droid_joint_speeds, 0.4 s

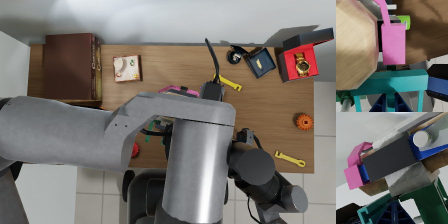R joints 28 -25 12 -119 -140 47 -96, 265 -59 290, 61 75 27, -23 49 -84, 0. L joints -110 38 -68 -108 106 86 8, 261 -38 326, 3 -6 -100, -25 -97 5, 8. Camera 292 5 858, 6 4 -100, 1 -100 -4

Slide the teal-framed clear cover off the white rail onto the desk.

[0.00, 0.00, 0.00, 0.00, 0.00, 0.00, 0.00, 1.00, -0.01, -0.03, -0.01, 0.02, -0.01, 0.00, -0.01, 1.00]
